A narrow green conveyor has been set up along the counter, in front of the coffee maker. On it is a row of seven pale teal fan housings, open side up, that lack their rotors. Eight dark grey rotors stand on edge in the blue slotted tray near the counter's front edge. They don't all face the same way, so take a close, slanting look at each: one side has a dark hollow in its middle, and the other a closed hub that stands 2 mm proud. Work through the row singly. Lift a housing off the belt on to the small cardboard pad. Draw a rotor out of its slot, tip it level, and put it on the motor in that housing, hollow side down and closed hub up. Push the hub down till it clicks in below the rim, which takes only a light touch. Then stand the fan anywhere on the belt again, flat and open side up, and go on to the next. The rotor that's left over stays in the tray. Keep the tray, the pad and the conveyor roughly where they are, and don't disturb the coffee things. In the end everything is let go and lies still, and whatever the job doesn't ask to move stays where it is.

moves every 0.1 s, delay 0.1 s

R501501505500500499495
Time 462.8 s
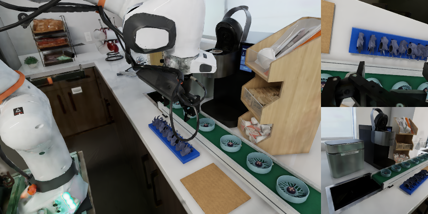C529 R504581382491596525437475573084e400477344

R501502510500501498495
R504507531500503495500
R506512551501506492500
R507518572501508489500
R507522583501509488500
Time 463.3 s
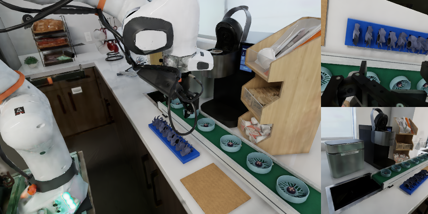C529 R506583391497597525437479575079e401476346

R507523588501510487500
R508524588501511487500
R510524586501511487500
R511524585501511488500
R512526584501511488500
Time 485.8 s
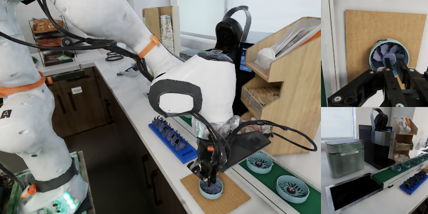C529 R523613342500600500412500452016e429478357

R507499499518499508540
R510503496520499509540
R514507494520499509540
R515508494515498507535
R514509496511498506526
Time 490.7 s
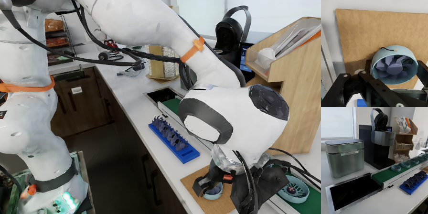C529 R523621342484594530412500452066e445485358

R499469500500500500460
R499448500
R497433505500502501490
R495425510499505502490
R490441531499514502490
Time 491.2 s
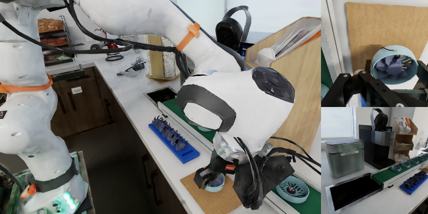C529 R524610343485594531412502452066e440482357

R485459549499522502490
R479479568499529503490
R475491580498534503490
R474496588499537502490
R475496591500539501490
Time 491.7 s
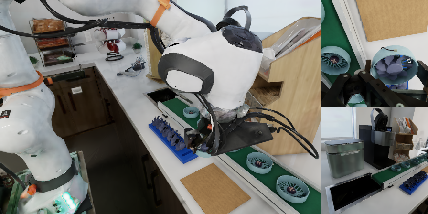C529 R522599363493594534402500480066e424477356

R475494589500540500490
R476493586500540500490
R476493585500540499490
R477493585501540499490
R478494584501540500490
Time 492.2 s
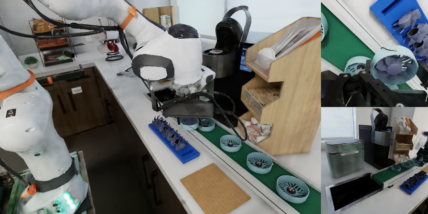C529 R516599397509594532404500528066e412475357

R479495584501540500490
R481495583501540500490
R485496577500538500490
R490499558500530500490
R494501553500528500490
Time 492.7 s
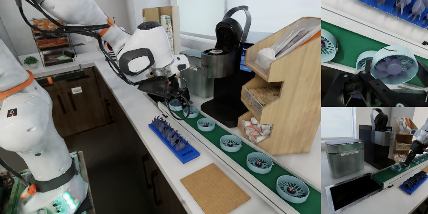C529 R508597428523594525426500568066e408475364

R500501539500521501490
R502501543500522501490
R504500536500518501490
R509507536501515500490
R513514535502512499490
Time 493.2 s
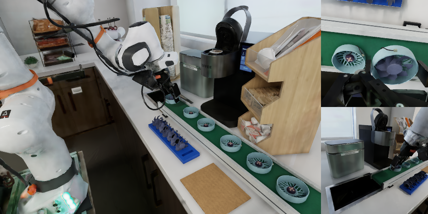C529 R505598443529594518446501584066e411476369

R519523529502509499490
R522530524503506499490
R518527517502504501490
R513522512501503502490
R508515509
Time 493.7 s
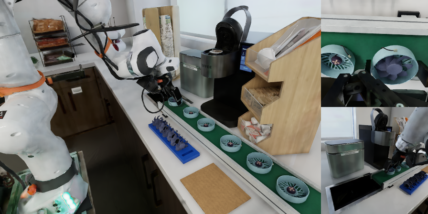C529 R508606450532593517453500588066e423478373

R506509507500502501490
R505506505
R505504504
R505502503
R506500503
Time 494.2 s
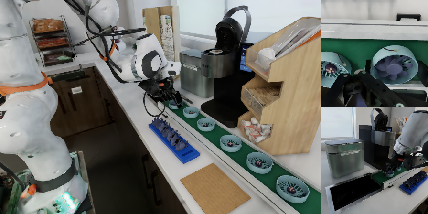C529 R508609451530594517453499588066e428479374

R506499504
R506499504
R506499504
R505500503
R503501502
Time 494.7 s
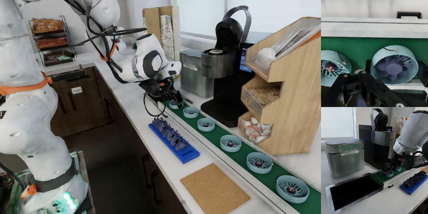C529 R509609451531594517454499589066e429479374

R501501502
hold
hold
hold
hold
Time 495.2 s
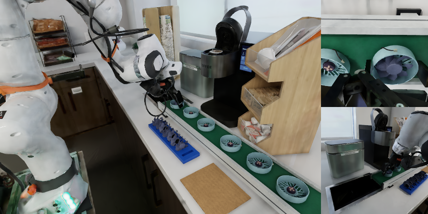C529 R510610452531594517455499589066e430480374

R499499498
R500499498
R500499498
R500499498
R499499498
R499500498499499500514
R499502498498499500513
R499501498499499500513
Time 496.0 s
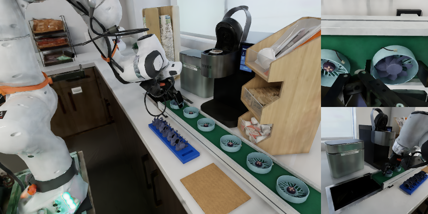C529 R510610452531594516455499589070e430480374

R500501499499499500506
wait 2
R500494500
R500488500
R502477497
R503467495
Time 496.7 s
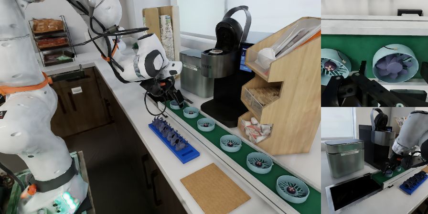C529 R510609451530594516455500589079e429480374

R514474479500499499500
R524485464501499498500
R533498449501499497500
R539507439501499497500
R530509451502499497500
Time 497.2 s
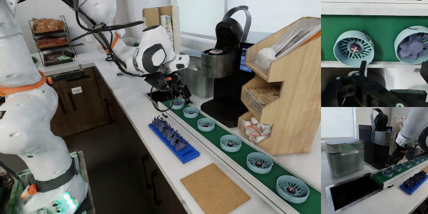C529 R519602442532594515455501589079e425478372

R520508467502499498500
R508506486502498499500
R501505496502498499500
R499504500503498499500
R499504500503499499500
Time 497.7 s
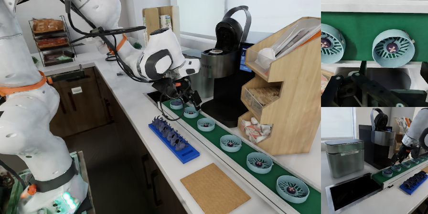C529 R526603431533593515455501589079e426478370

R499504500
R499504499
R499504499
R500503499
hold
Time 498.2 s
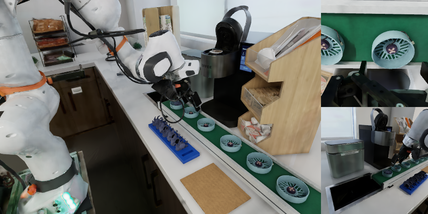C529 R525604431534593517455500589079e426478370

hold
hold
hold
hold
hold
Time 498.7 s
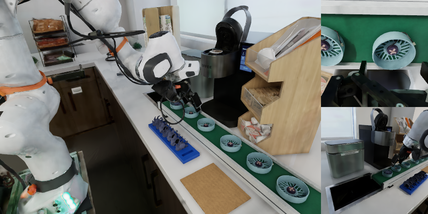C529 R525604431534592518454499589079e427478370

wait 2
R499501500
R499504499499500501500
R496511498498500502500
R494518497497500503500
R494519496497500503500
R495516496498501503500
R498510496
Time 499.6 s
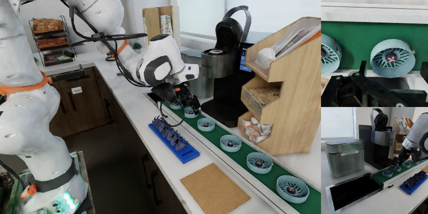C529 R524608431531593517453499588079e429479370

R500505496
R501502497
R501501497
R501501497
R501501497
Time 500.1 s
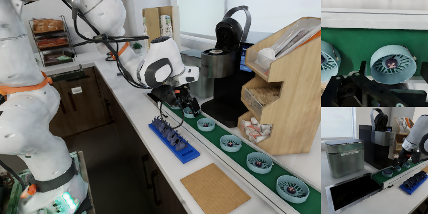C529 R523610431530594517454499589079e430479370

R501501498
hold
R499500501499500500460
R499500502499499500460
R499500502500499501460
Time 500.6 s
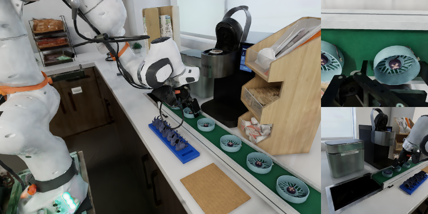C529 R524610430531594516454500589071e430479370

R500500501500500501460
R498494499500500501460
R496487498500500501460
R491471495
R485455491
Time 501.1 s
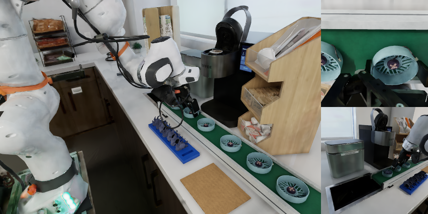C529 R523610430530594516455499589066e429479370

R486455478499490499490
R486463465499482498490
R489478448499475498490
R491490446499475498490
R494496441499471499490
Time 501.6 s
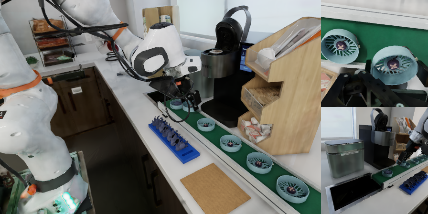C529 R522598421527594520442499582066e417476367

R493498453500474499490
R495497447500469499490
R494496459501474498490
R496496447501468498490
R496495462502475498490
